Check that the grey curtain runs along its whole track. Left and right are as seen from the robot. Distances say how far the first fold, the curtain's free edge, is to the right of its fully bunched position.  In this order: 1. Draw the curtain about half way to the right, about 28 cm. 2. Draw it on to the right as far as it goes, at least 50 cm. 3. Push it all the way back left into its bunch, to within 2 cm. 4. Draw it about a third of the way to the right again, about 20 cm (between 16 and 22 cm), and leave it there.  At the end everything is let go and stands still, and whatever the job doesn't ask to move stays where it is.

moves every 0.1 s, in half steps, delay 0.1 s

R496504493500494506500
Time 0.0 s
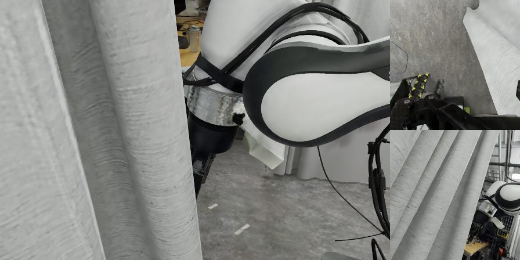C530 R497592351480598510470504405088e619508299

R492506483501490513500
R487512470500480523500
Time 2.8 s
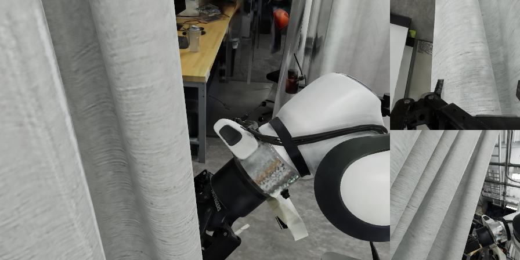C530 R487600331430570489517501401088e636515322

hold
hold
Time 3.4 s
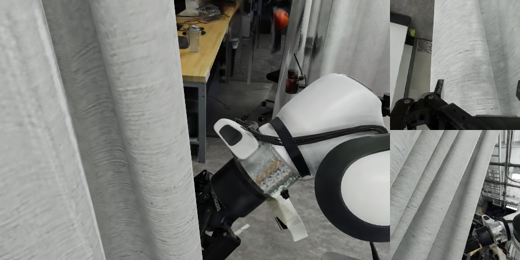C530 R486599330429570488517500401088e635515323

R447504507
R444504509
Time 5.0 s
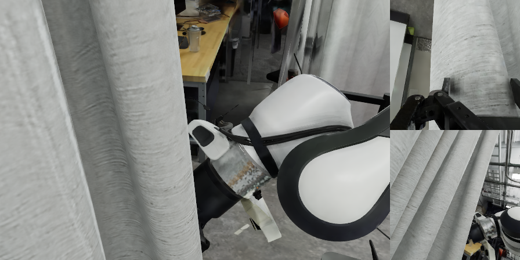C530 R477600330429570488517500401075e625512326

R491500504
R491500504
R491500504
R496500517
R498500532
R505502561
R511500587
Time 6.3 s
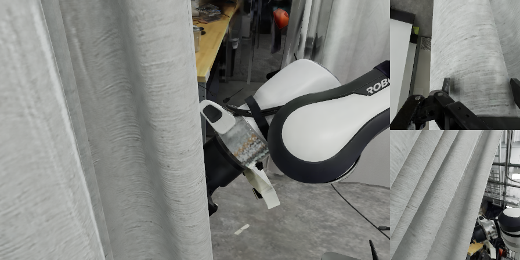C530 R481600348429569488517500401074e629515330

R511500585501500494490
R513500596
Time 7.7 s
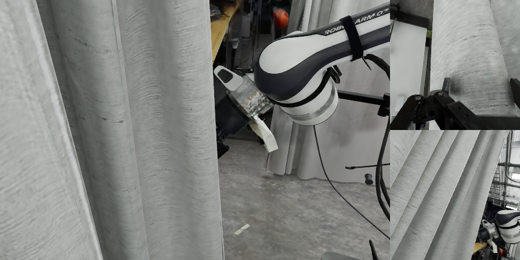C530 R490600388429569488516500401074e629517336

R501500544
R501500537
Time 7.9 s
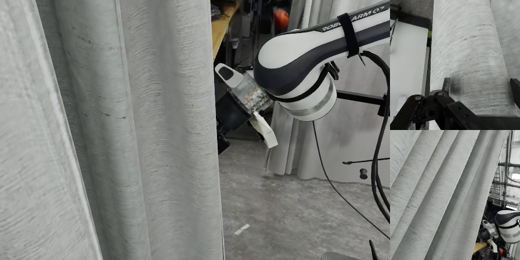C530 R491600391429569488516500401074e628517337

R498500526
R497500520
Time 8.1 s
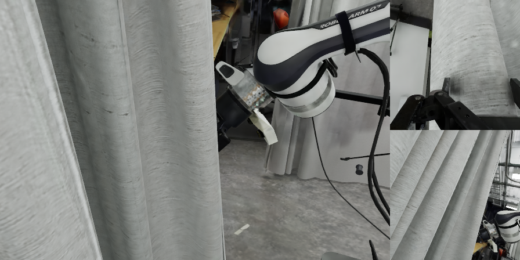C530 R492600394429569488516500401074e628517338

R498500518
R497500520
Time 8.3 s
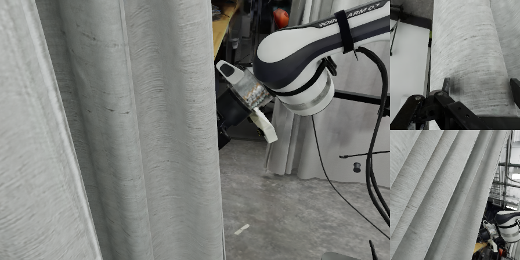C530 R492600395429569488516500401074e627517338

R497500522
R497500522
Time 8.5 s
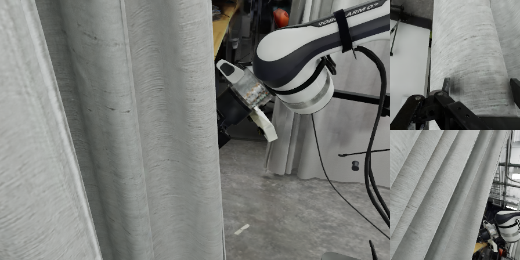C530 R492600397429569488516500401074e627517339

R496500516
R494500509
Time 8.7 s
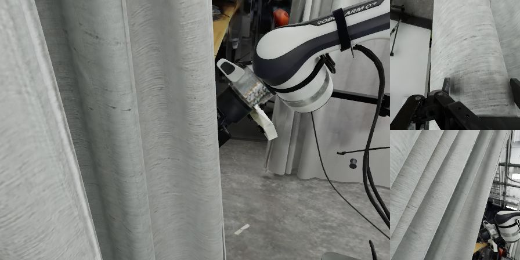C530 R492600398429569488516500401074e627517339

R493500502
R494500500
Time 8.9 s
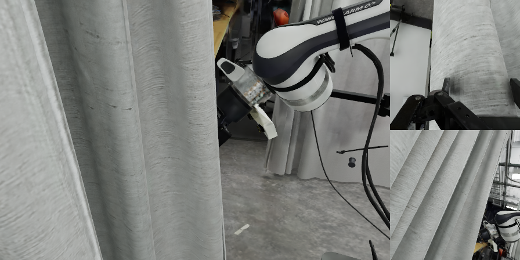C530 R493600399429569488516500401074e627517339

R494500500
R494500500
R494500500
R494500500
R497500520
R502500540
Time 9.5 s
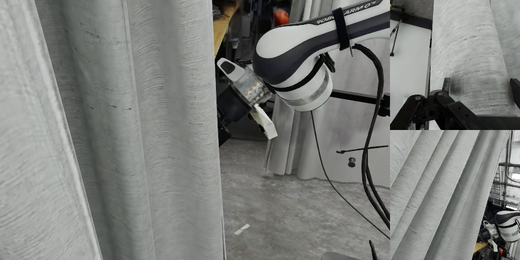C530 R493600399429569488516500401074e627518339

R508500566
R512500583
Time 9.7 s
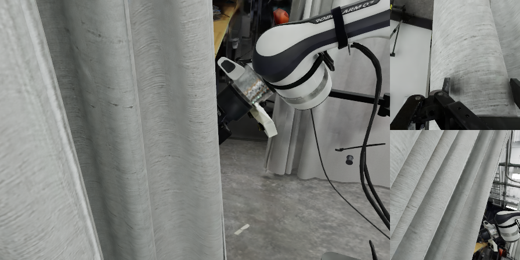C530 R494600403429569488516500401074e626518341

R511500581
R512500583
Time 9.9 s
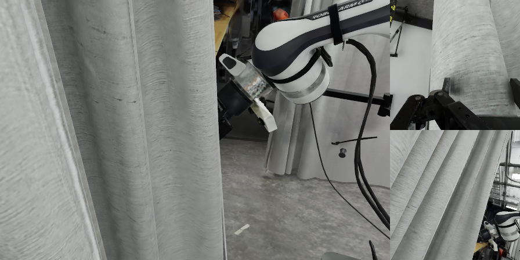C530 R495600410429569489516500401074e625519343

R511500585
R513500588
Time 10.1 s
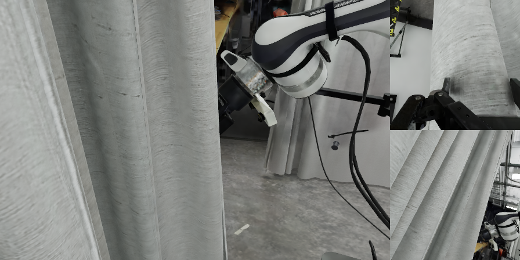C530 R496600415429569489516500401074e624519345

R514500592
R514502592
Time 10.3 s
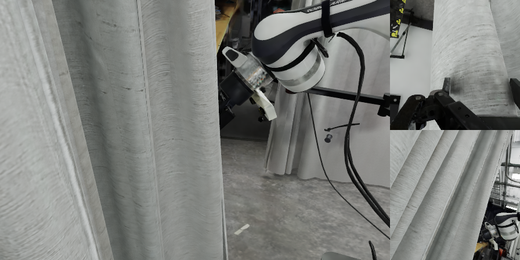C530 R498600422429570489515500401074e622520347

R512502592
R512502590
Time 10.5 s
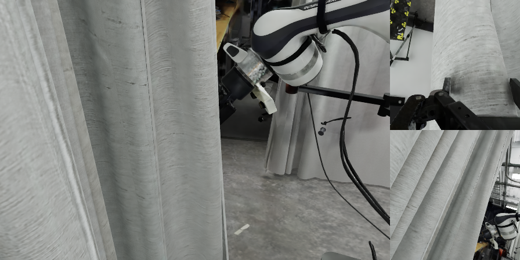C530 R499600429430571490515501401073e620522350

R512502592
R512502592
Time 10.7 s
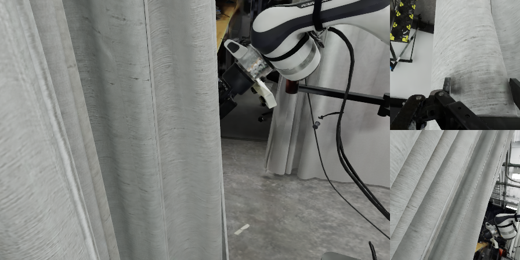C530 R501600436431572491514501401073e619523353

R513502596497496503490
R512502598497496503490
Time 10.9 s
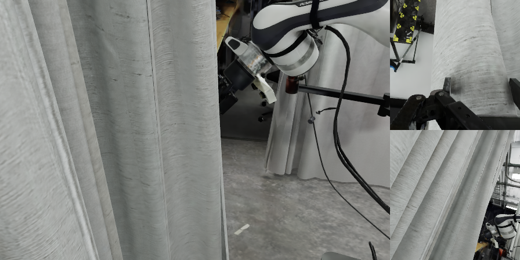C530 R503600443431572491515501401073e618526357

R514502600497496503490
R513502602497496503490
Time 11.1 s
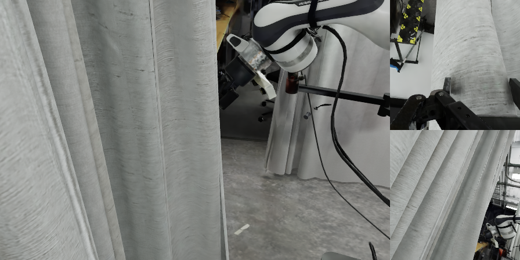C530 R504600451431572491515502401073e617530361

R515502605495496503490
R514504600495496503490e487588577
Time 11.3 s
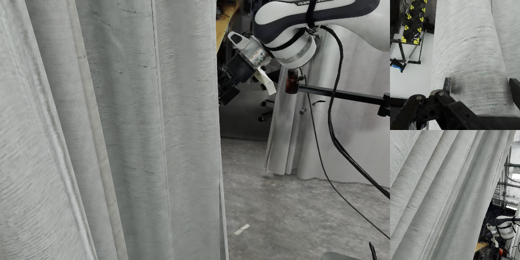C530 R506600456431572491515502401073e616533364

R509504579495498503490
R507504570495498503490
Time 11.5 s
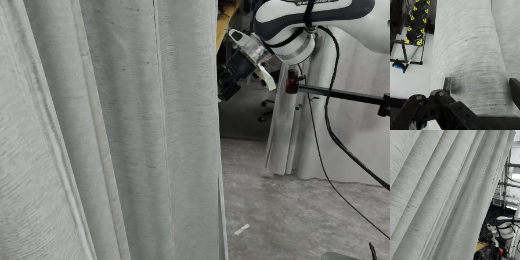C530 R507600464431572491516503401072e615538369

R505504561495498503490
R504504557493498502490
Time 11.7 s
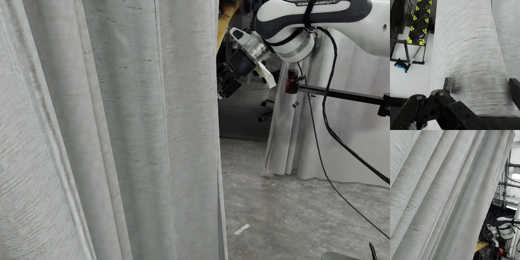C530 R508600468431571490516503401072e614541372

R502504550493500502490
R499504543493500502490
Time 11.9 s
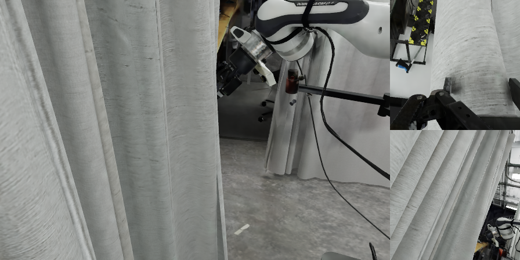C530 R509600471431572490517503401072e613543373

R498504531493500502490
R498504526493500502490
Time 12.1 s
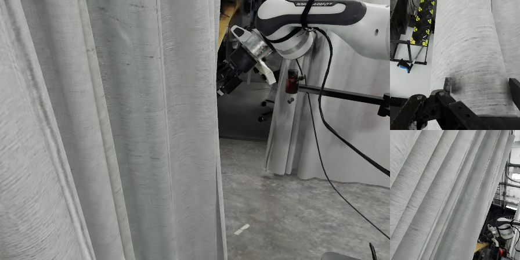C530 R510600474431571490517503401072e612545375

R496504524494500500490
R496504524494500500490
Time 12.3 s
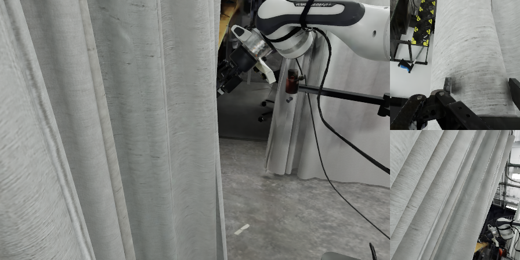C530 R510600476431571490517503401072e611547376

R496504524494500500490
R496504524493500502490
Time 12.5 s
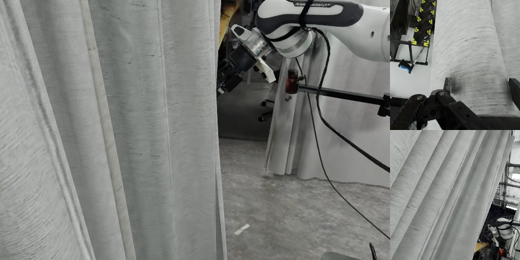C530 R510600476431572490517503401072e611547376

R495504519493502502490
R495504519495502503490
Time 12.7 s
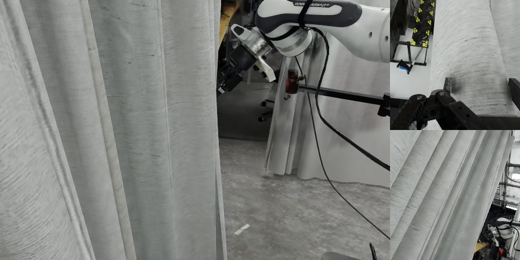C530 R510600477431572489518502402072e610548377

R493506519495504503490
R493506519495504503490
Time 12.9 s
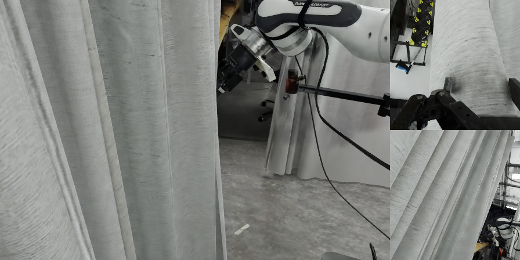C530 R510600477432572488519502402072e609549377

R493506519497504503490
R493506519497504503490
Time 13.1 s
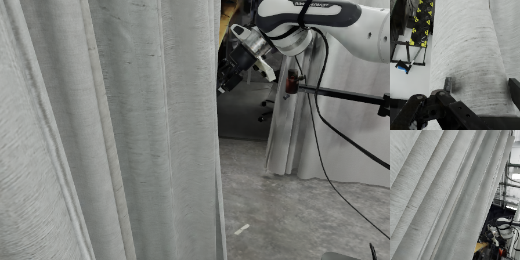C530 R510600477432572488519502402071e609549377

R493506519497504503490
R493506519497504503490
R490506499497504503490
R485506480497504503490
R480506450497504503490
R472506421495504503490
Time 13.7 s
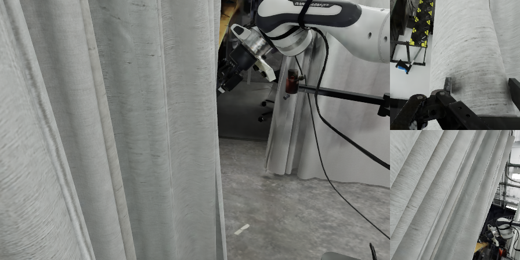C530 R510600477431572489518502402071e610548377

R469506403495504503490
R465506386494502500490
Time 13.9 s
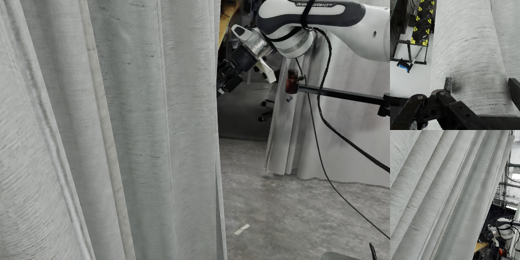C530 R510600474431571490518503402071e613546375

R463506377494502500490
R462506371494502500490e547444446
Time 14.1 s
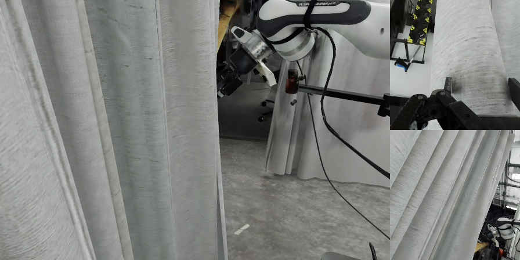C530 R509600468430571490518503402071e615542372

R467506395494502500490e537458458
R467506393494502500490
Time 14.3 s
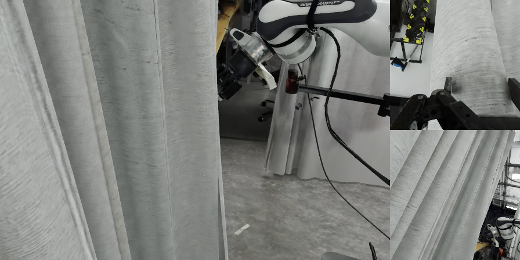C530 R507600461431571490518503402071e618538369

R466506390494502500490
R464506380494502500490
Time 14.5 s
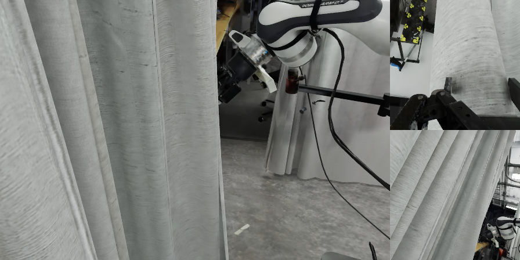C530 R506600456431571490518503402071e620536366

R468506399494502500490
R467506395494502500490
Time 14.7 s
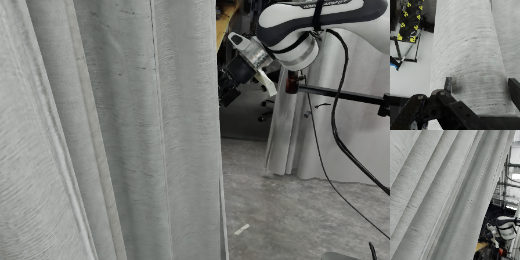C530 R505600450431571490518503402071e621533363

R466504388494502500490
R465504378494502500490
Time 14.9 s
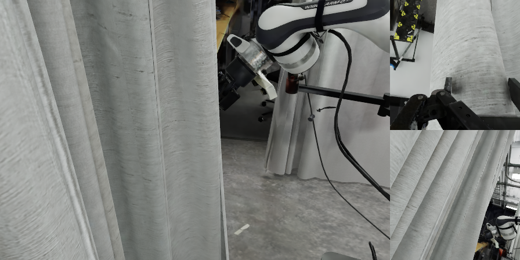C530 R504600445431571490518503402071e622530360

R468504397494502500490e521478464
R469504395494502500490e521480466
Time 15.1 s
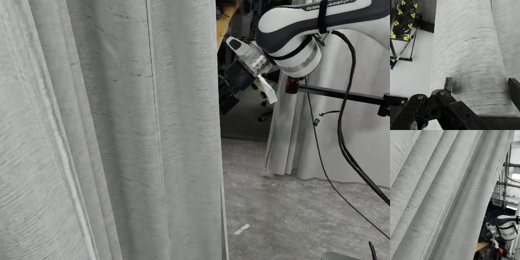C530 R502600438431571490518503402071e623528357

R468504391494502500490
R464504382493502502490
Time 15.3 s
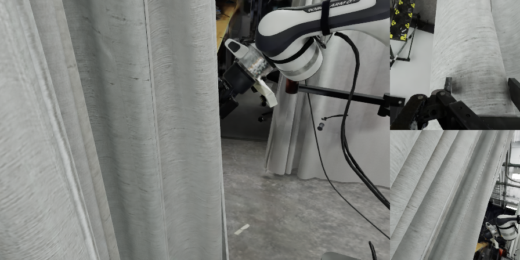C530 R501600433431571490518503402071e625526355

R470504400493502502490
R468504397494502500490
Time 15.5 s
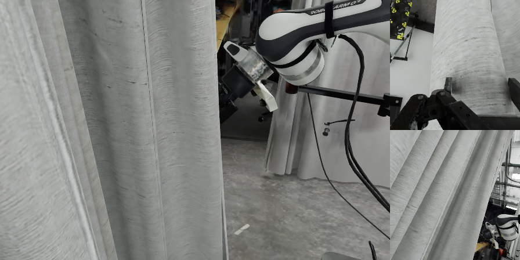C530 R500600427431571490518503402071e626525352

R466504390494502500490
R464504380494502500490
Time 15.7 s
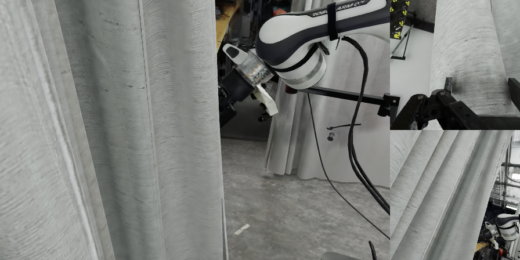C530 R499600422431571490518503402071e627524350

R468504397494502500490
R467504393494502500490
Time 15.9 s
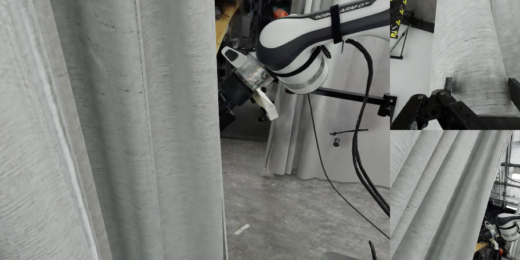C530 R497599416431571490518503402071e628522348

R466504388494502500490
R465504378494502500490
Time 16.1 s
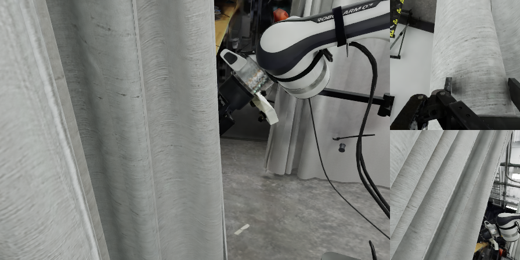C530 R496599411431571490518503402071e628521345

R468504397494502500490
R467504393494502500490
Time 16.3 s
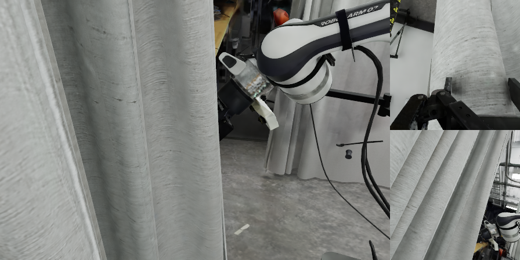C530 R495599405431571490518503402070e629521343

R466504388494502500490
R463504375494502500490
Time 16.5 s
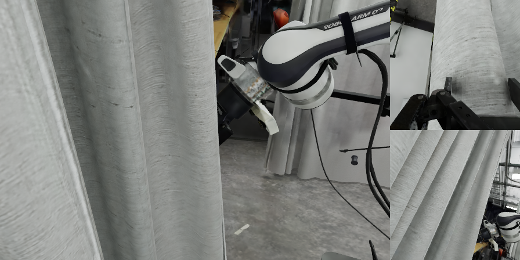C530 R494599400431571490518503402070e630520342

R469504393494502500490
R468504391494502500490
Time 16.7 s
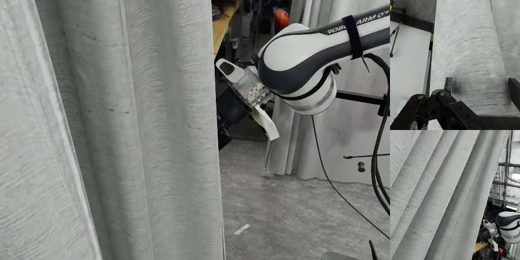C530 R493599394431571490518503402070e631519340

R467504386494502500490
R463504375494502500490
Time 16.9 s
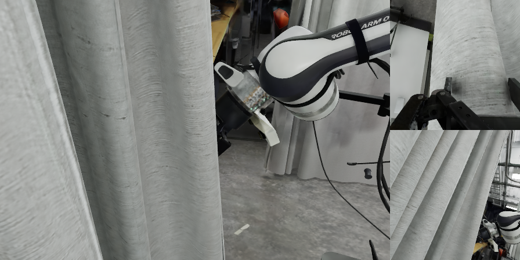C530 R491599387431571490518503402070e631519338

R469504393494502500490
R468504391494502500490
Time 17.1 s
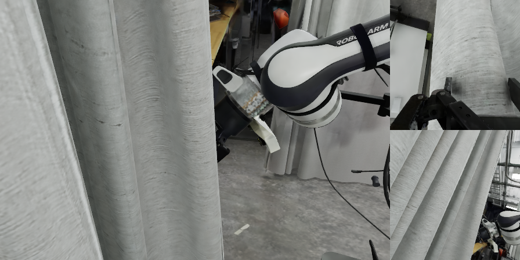C530 R490599382430571489518503402070e632518337

R466504388
R465504378
